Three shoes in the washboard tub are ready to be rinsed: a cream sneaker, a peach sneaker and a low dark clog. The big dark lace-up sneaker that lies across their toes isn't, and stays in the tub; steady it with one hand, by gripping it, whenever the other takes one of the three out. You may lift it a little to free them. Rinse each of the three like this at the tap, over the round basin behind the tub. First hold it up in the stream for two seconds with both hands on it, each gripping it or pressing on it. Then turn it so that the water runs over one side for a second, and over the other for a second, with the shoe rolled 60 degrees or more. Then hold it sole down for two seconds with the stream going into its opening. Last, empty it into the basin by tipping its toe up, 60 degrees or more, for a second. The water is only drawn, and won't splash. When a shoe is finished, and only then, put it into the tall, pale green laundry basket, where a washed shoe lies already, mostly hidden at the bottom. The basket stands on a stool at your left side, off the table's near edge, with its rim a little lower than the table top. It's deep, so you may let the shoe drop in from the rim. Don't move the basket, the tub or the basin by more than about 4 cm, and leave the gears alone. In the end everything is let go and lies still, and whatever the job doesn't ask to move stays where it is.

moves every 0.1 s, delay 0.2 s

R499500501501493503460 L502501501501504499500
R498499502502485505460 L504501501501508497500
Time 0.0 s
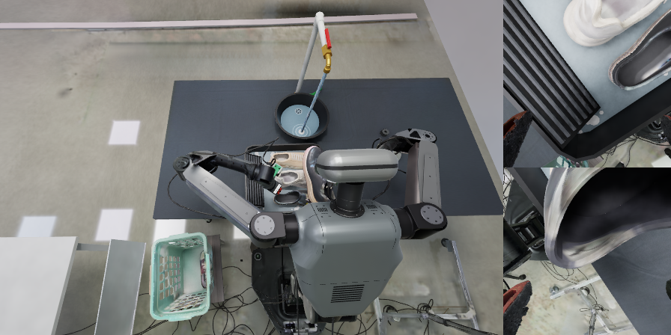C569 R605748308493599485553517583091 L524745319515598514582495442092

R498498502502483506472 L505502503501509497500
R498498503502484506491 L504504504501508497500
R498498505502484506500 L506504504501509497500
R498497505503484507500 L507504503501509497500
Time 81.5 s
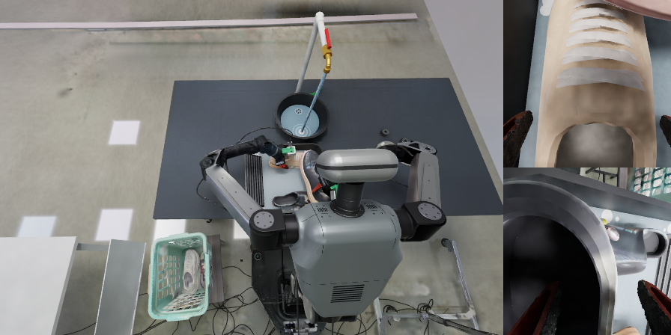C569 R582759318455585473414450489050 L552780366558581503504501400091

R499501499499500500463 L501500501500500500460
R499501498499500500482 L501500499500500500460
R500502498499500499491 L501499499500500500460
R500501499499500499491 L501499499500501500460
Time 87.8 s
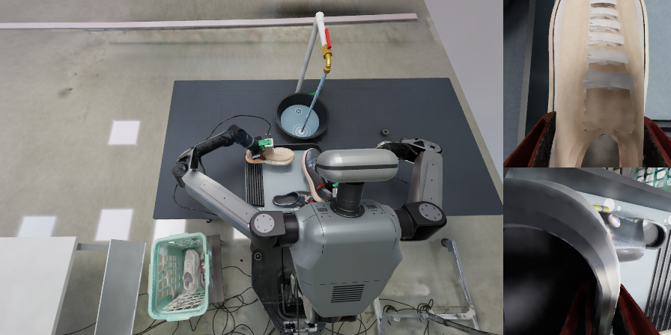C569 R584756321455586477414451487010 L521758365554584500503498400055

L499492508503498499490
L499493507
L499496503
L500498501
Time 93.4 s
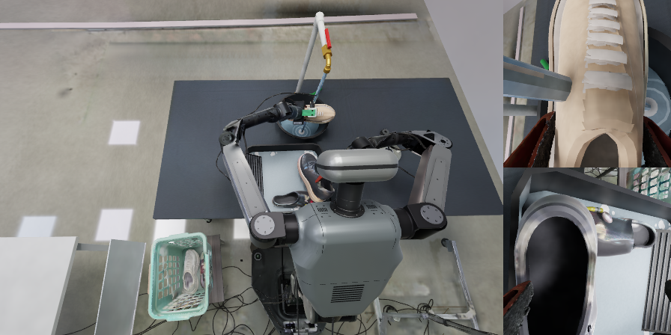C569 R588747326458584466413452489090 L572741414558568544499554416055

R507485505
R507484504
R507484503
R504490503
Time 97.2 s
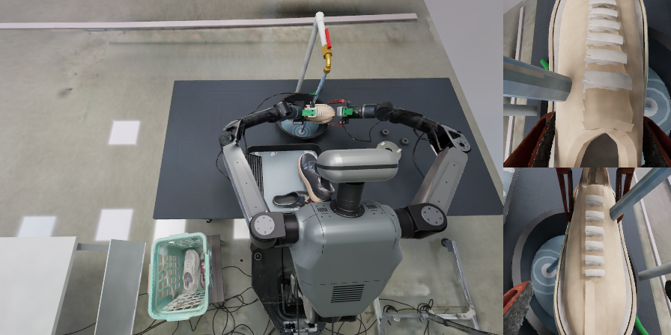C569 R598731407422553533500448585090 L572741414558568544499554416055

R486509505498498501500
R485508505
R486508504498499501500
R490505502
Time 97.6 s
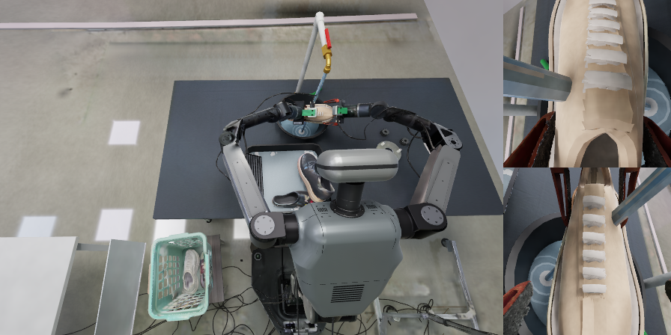C569 R594734410420553530499450586090 L572741414558568544499554416055

R491505502
R491506503
R490506503
R490505502
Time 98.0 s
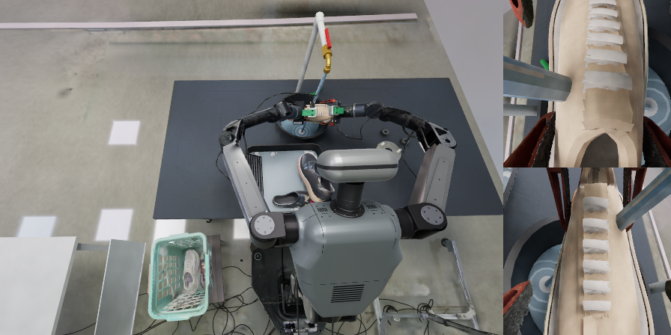C569 R591737411420553529499451587090 L572741414558568544499554416055

R491504503
R491504503
R492504502
R492504501
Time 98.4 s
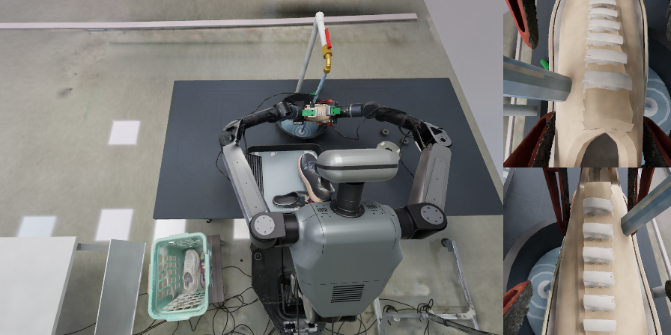C569 R588739412420553528499452588090 L572741414558568544499554416055

R494503502
R494503502
R494502502
R494503502
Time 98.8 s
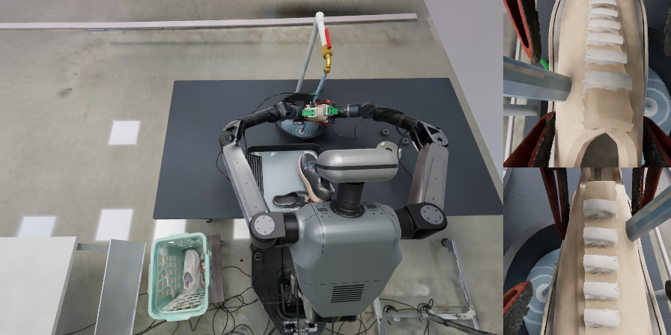C569 R586740413420553528499452588090 L572741414558568544499554416055

R495502501
R496502501
R496501501
R495501501
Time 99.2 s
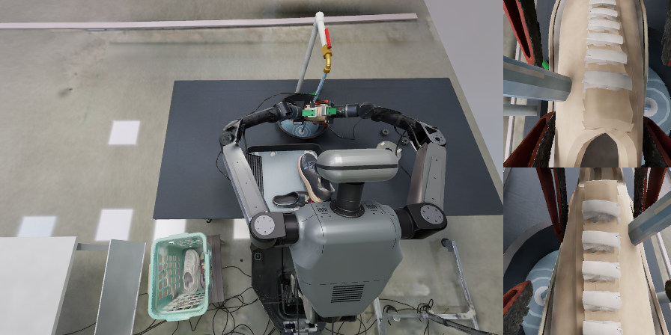C569 R584741413420553528499452588090 L572741414558568544499554416055

R495501501
R496502501
R496502501
R496502501
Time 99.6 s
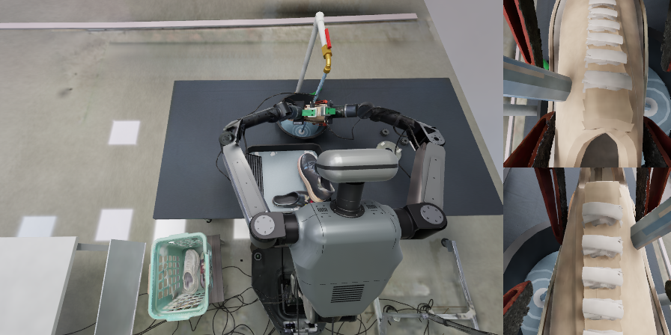C569 R583741413420553528499452587090 L572741414558568544499554416055

R496501501
R496501501
R496501502
R496502502
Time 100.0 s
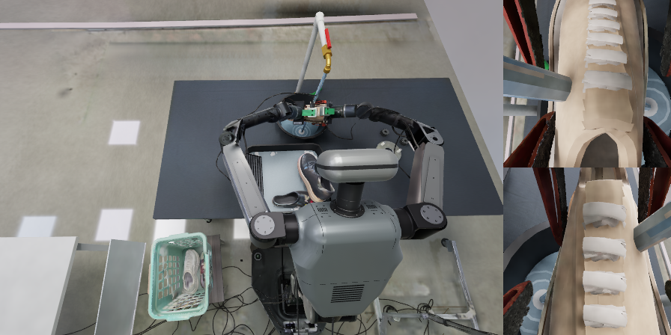C569 R583742414420553528499452587090 L572741414558568544499554416055

R496502501
R496501500
R498500500500499500460
R498500501500499500460
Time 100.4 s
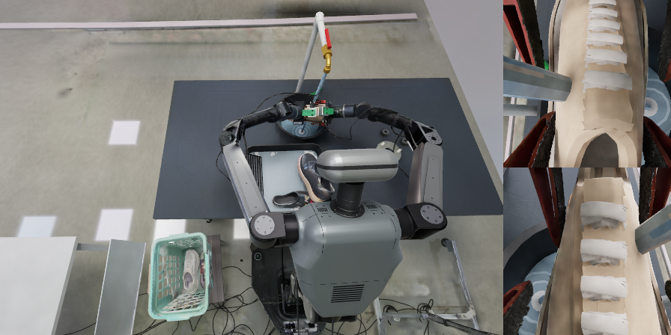C569 R582742414420553528499452588090 L572741414558568544499554416055

R498501500499500500460
R499501500500500500460
R501501500499500500460
R500501500499500500460 L502499499
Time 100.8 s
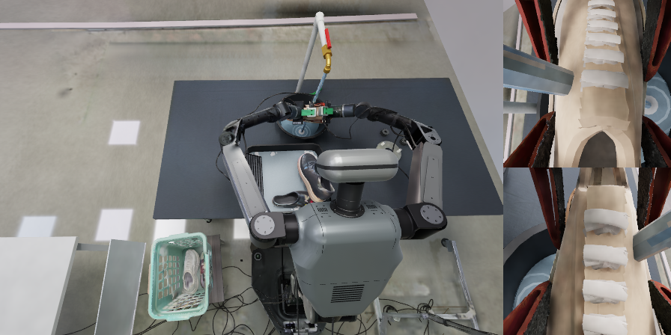C569 R581742414420552528498450587063 L571741414558569544500554416054

L502499499
hold
hold
hold
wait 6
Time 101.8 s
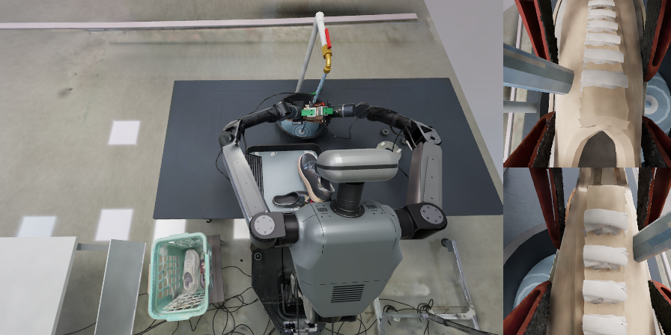C569 R581742414419552528498451587063 L571741414558569544500554416054

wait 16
L500500500500500500538
L500500500500500500538
R499498499 L496503501498498501531
R495490501504499501490 L488512501496497503511
R495486504504500501490 L488513501497497502500
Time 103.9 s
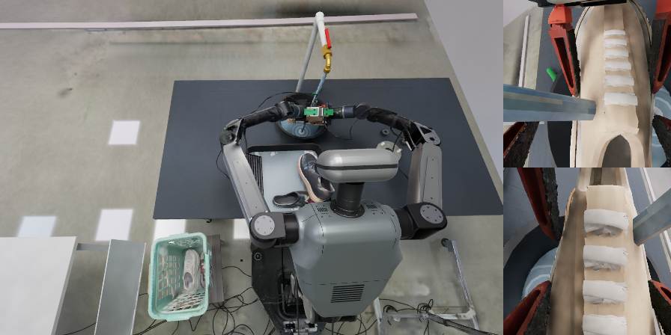C569 R583746414421555527499455589063 L575737414561566544499557418085

R497489504 L491511500498498501500
R499492503 L493508500
R499496501 L496506499
L495499497
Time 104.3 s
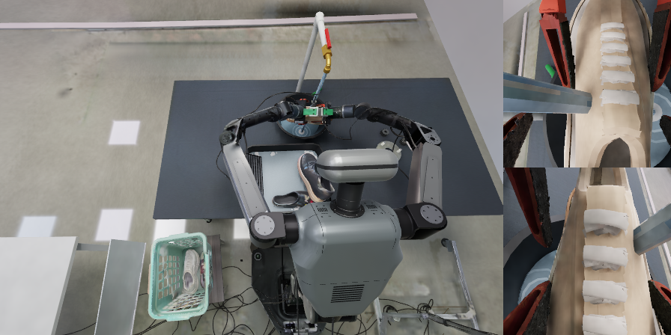C569 R582744414420554528498452588063 L573739414560567545499556417091

L492494494
L490490493
L489487495
L489486495
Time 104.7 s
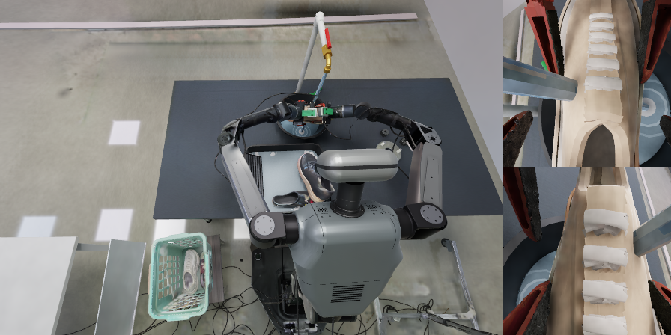C569 R582744414420554528498452587063 L571739412559568544499555416091

L489486495
L489487494
L488487494
L489487494
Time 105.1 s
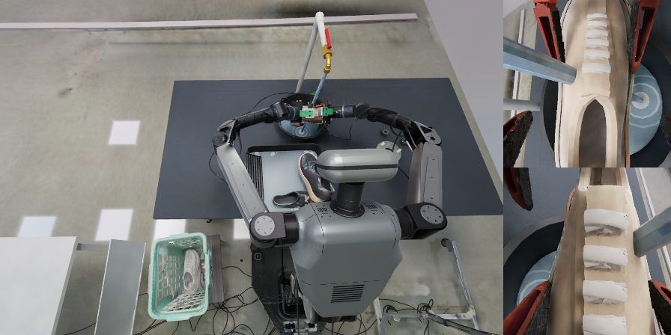C569 R582744414420554528498452587063 L568736409559568544499555416091

L488487494
R503500501507498499490 L489487493
R505500502515496497490 L489487493
R507502501517495497490 L489488493
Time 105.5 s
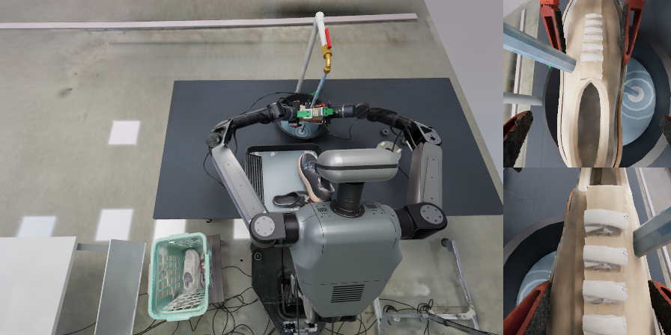C569 R582743414420553529498450586063 L564732406559568544499555416091

R509505499517495496490 L489488493
R509506499516496496490 L488488492
R508505499517496496490 L488488492
R508505500517496496490 L488489492
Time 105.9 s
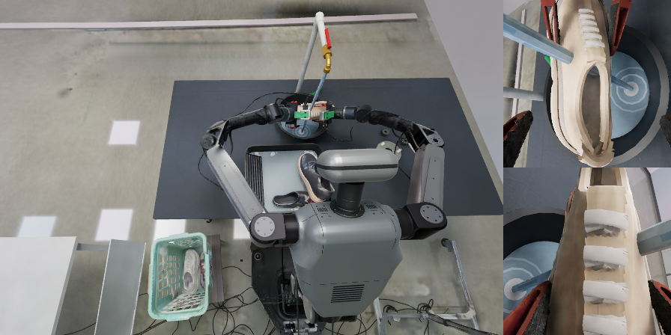C569 R583742415420548536490430571063 L561729403559568544499555416091

R508505500517496496490 L488489492
R508505500517496497490 L489489492
R507505499517495497490 L489490492
R508506499517495496490 L489490492
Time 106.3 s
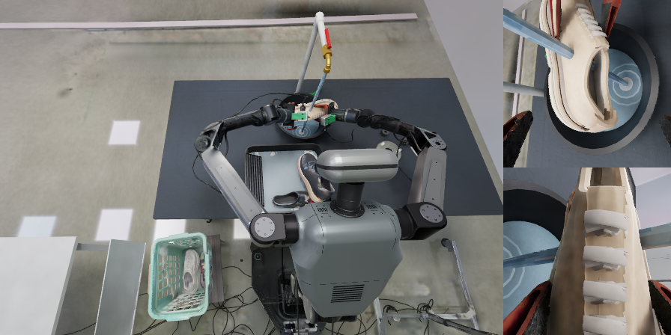C569 R586742416420542543482415550063 L557726399559568544499555416091

R508506499517496496490 L489490491
R505505499509498498490 L488490491
R502505498 L489490491
R500504498 L492493495
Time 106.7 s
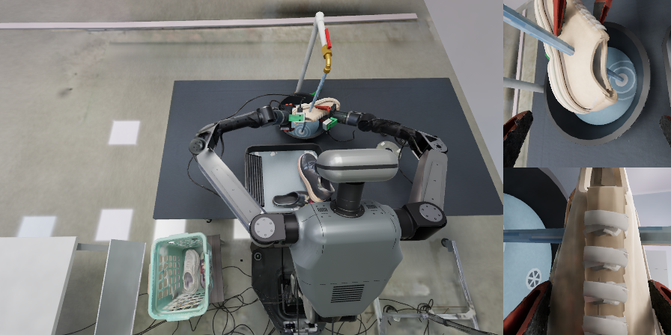C569 R588742417419535547475407527063 L553723395559568544499555416091

R500503499 L493493495
R500503499 L494493494
R500503499 L493493494
R501503499 L493494495
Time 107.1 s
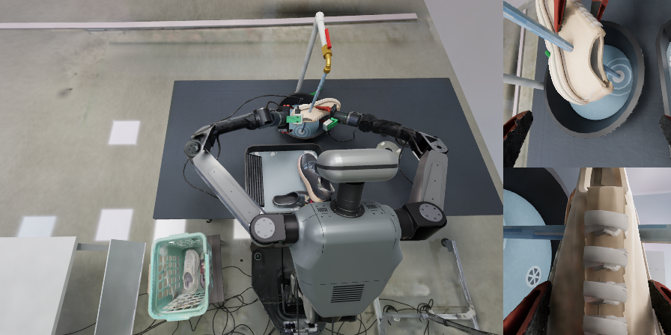C569 R589742417419535547475407526063 L550722392559568544499555416091

L494494494
L494494495
L495494495
L495495496
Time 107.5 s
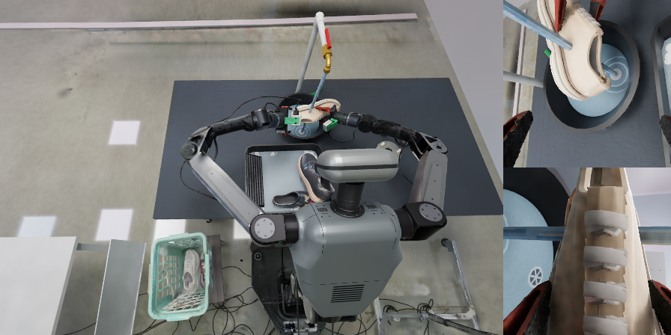C569 R589743416419535547475407526063 L548720390559568544499555416091

L496495496
L496495496
L497495496
L497496497
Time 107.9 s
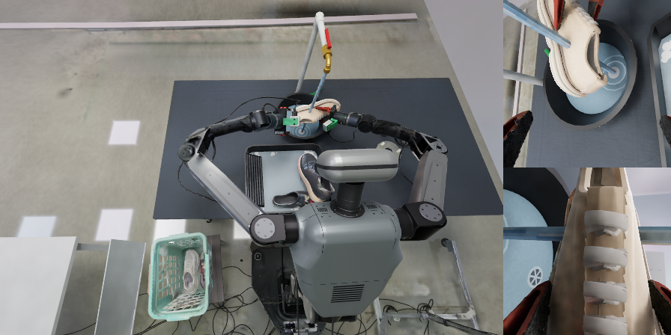C569 R589743416419535547475407526063 L547720388559568544499555416091

L497496498
L498496498
L498496498
L499496498
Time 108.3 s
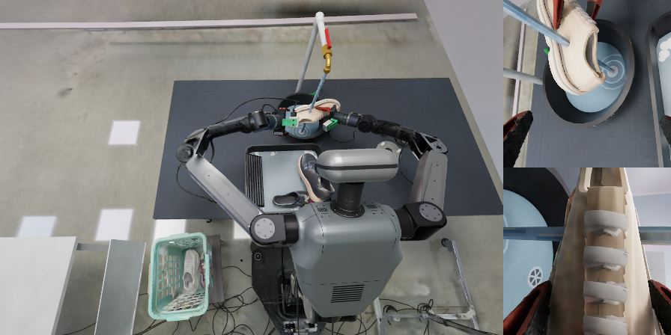C569 R589743416419535547475407526063 L545719387559568544499555416091

L498496498
L499496498
L498497498
L498497497
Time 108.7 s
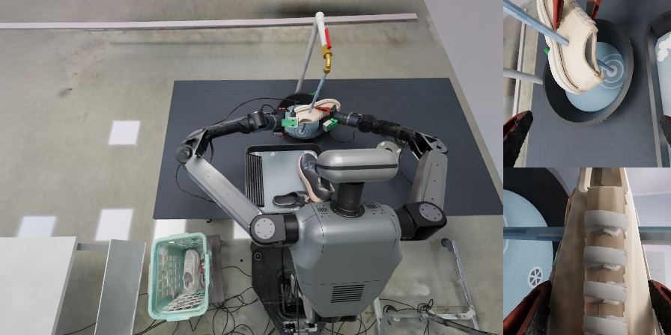C569 R589743416419535547475407526063 L545719387559568544499555416091

L498496497
L498496498
L499496498
L499497498
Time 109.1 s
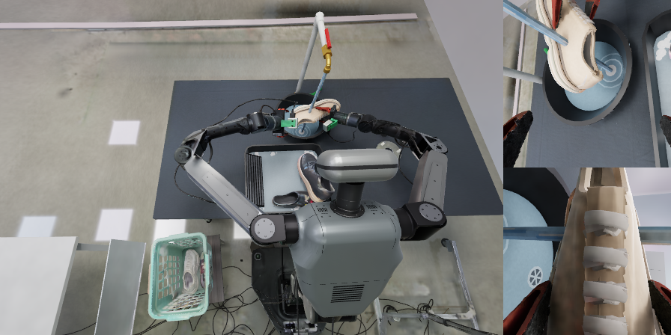C569 R589743416419535547475407526063 L544718386559568544499555416091

L499497498
L498497498
L499497499
L500497500
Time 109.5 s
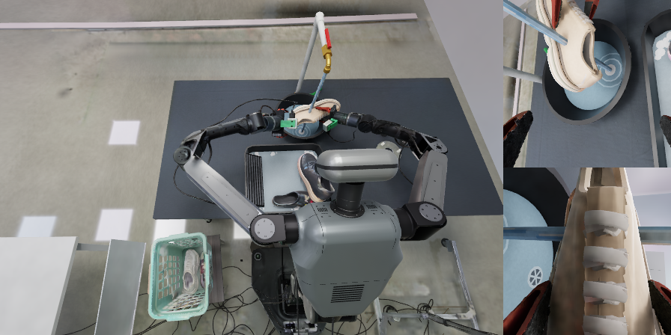C569 R589743416419535547475407526063 L544718385559568544499555416091

L500497500
L501497500
L501497500
L501498500
L500499499
hold
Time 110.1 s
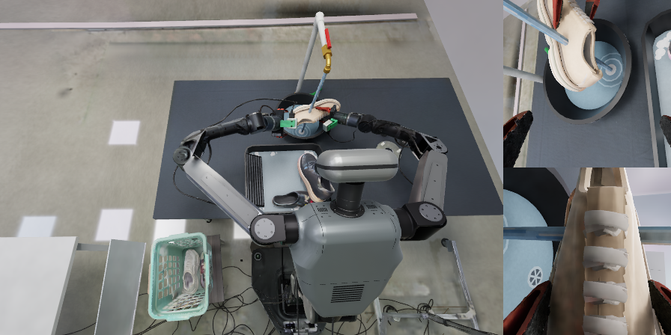C569 R589743416419535547475407526063 L543718385559568544499555417091

hold
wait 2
R499500499492502502490
R499500498485504505490
R499498498483504505490
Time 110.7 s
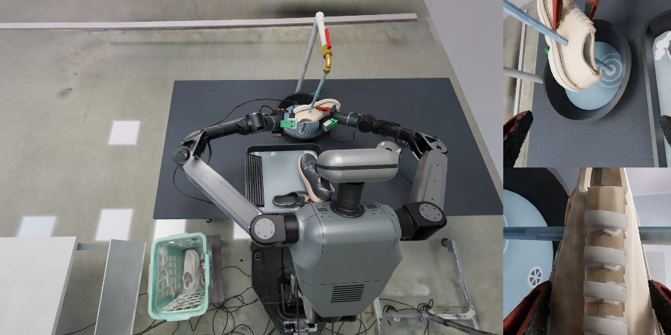C569 R589743416419535546476407528063 L544717385559568544499555417091

R499496499483504505490
R499496499483504505490
R498496499483503505490
R497496499482503505490
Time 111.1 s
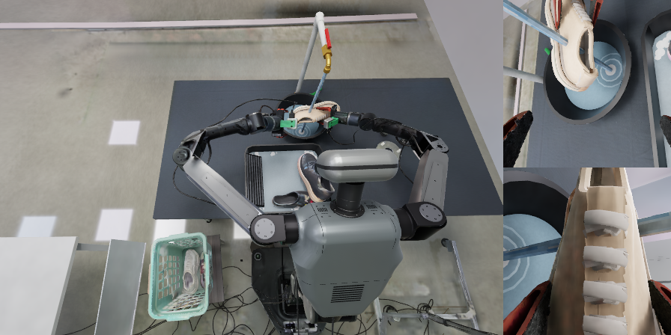C569 R589744415419541542485416552063 L543717385559568544499555417091

R497496499483504505490
R496496498483504505490
R497497497482503505490
R497497498482503505490
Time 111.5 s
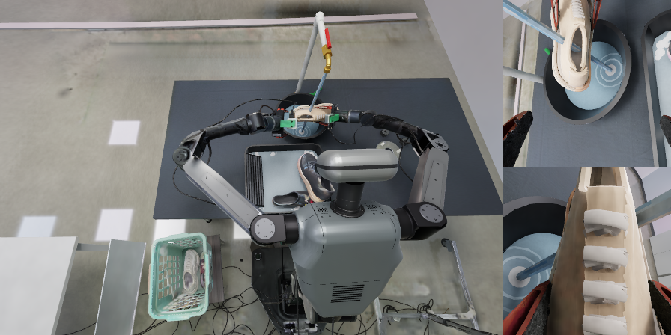C569 R589744414418545536494431573063 L543717385559568544499555417091

R497496498482503505490
R497496497482503505490
R497497497482504505490
R497497497482504505490
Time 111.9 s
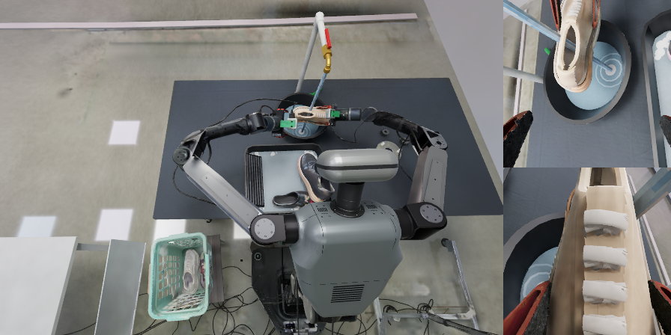C569 R589744413416547528503453588063 L543717385559568544499555417091

R496497496482503505490
R496497496481503505490
R496497496481502505490
R496497496482502506490
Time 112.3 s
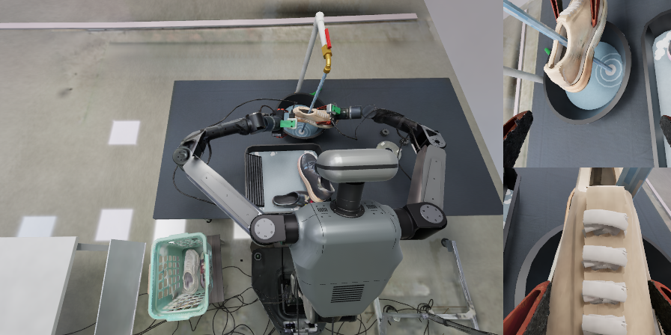C569 R588744412415548522512477597063 L543717385559568544499555417091

R496497496481503506490
R497498495481503505490
R496498494481503505490
R496498494480503506490
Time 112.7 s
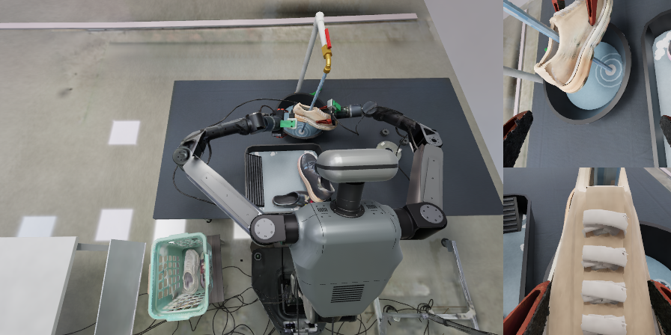C569 R588744411412546515519504598063 L543717385559568544499555417091

R496499493480502506490
R496501492480502506490
R496501492480502506490
R496500492480502506490
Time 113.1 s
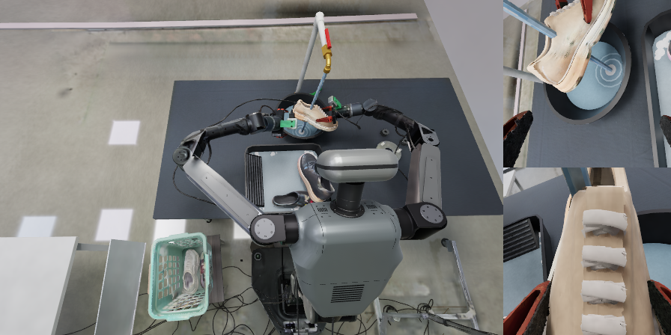C569 R588743410410542509524530592063 L543717385559568544499555417091

R495499491480502506490
R495499491480502507490
R496499491480502507490
R496500492487500504490
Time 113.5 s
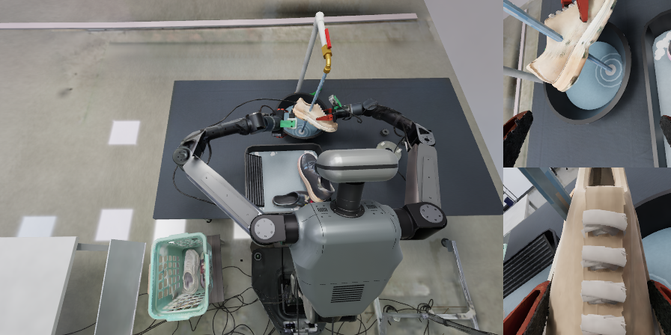C569 R588743410407538505527555579063 L543717385559568544499555417091

R496500492488500504490
R496498492483501506490
R496498492487500505490
R496499491487500505490
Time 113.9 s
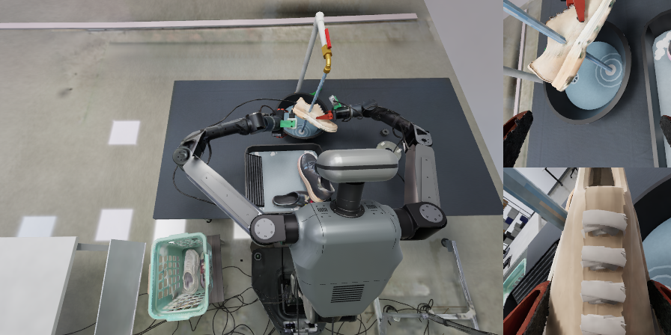C569 R587743409406533503527570566063 L543717385559568544499555417091

R497497491482501506490
R497498492487500505490
R496498492488500505490
R496497491483501507490
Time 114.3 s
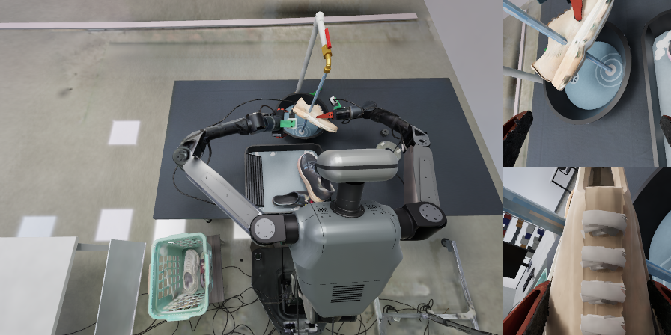C569 R587743408404529502526582551063 L543717385559568544499555417091

R496497491487499505490
R496498491487499505490
R496496491483501507490
R496497492488500506490
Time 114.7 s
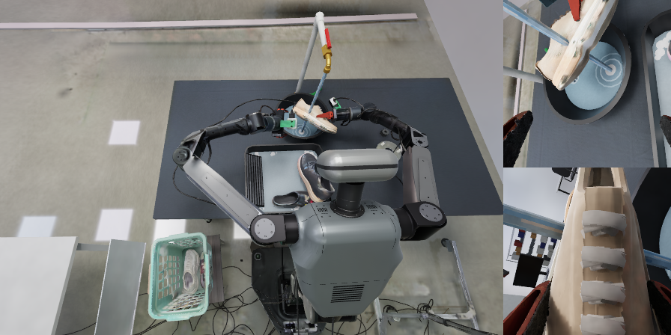C569 R587743408403524501523591536063 L543717385559568544499555417091

R497499492495498503490
R498497493497497502490
R497495494497497502490
R497495494498497502490
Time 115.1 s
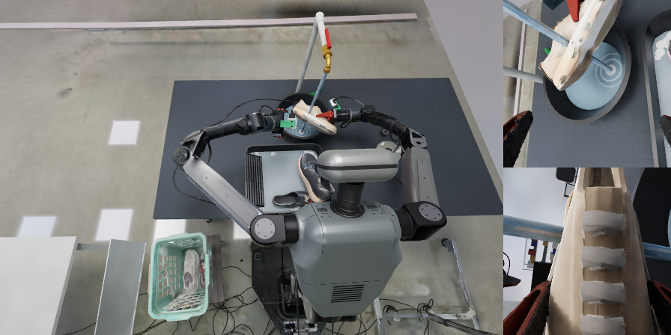C569 R587744407402521502521595525063 L543717385559568544499555417091

R497495493498497502490
R497496495
R498497497
R499498499
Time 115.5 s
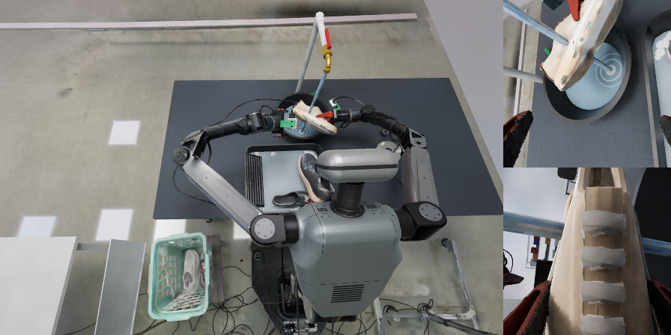C569 R586743406402520500520595524063 L543717385559568544499555417091

hold
hold
hold
hold
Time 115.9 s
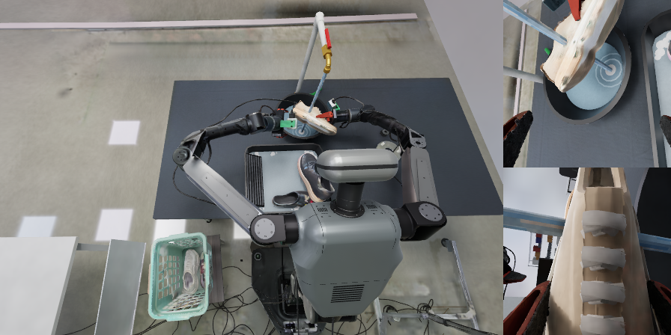C569 R586743405402519499519595523063 L543717385559568544499555417091

R501499500503499499490
R502499498510497496490
R504500497520493492490
R507498498529490488490
R511496502535489486490
R515494505538487485490
R517493508540486484490
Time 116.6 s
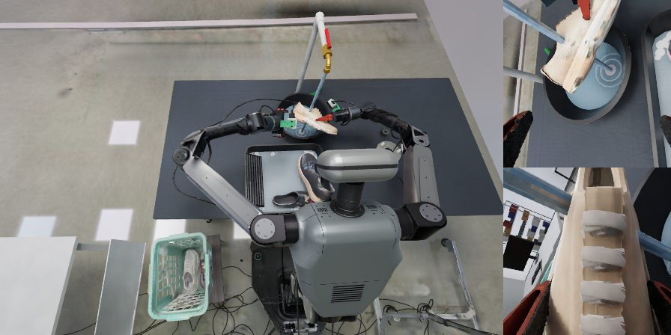C569 R587744404406532495525580554063 L543717385559568544499555417091

R518491512540486485490
R518488515537487486490
R516487516532489488490
R513488514526492491490
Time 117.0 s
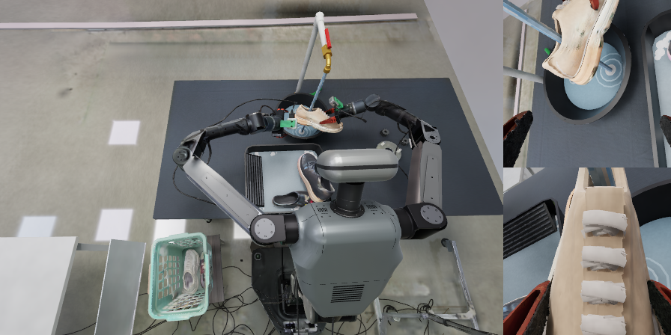C569 R592742406415553498519534592063 L543717385559568544499555417091

R509491510517495494490
R506496506508499497490
R504499505503501499490
R503500505
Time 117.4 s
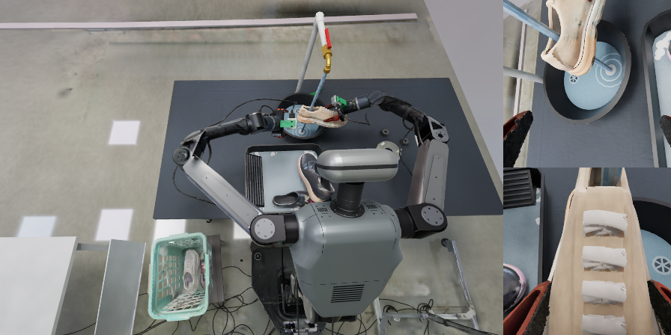C569 R596738409422562505510504599063 L543717385559568544499555417091

R503500505
R502500504
R502500504
R503500504
R502500503
hold
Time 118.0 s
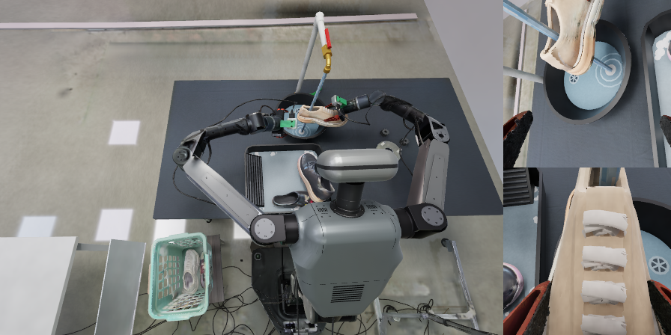C569 R596738410422562506510502599063 L543717385559568544499555417091

hold
hold
hold
hold
hold
